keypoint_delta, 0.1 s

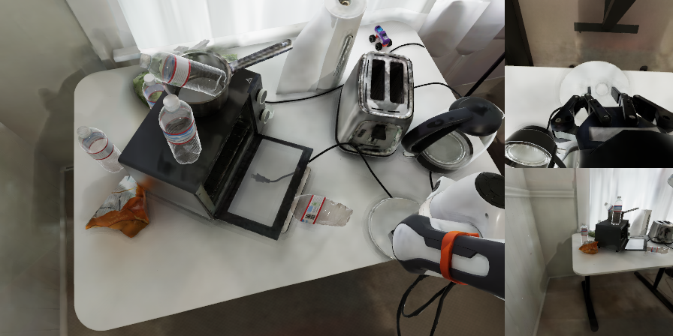R 386 823 178, 0 100 0, -96 0 -27, 52. Camera 856, 0 91 41, 100 0 0

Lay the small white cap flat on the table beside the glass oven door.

R496509500504501501495501498
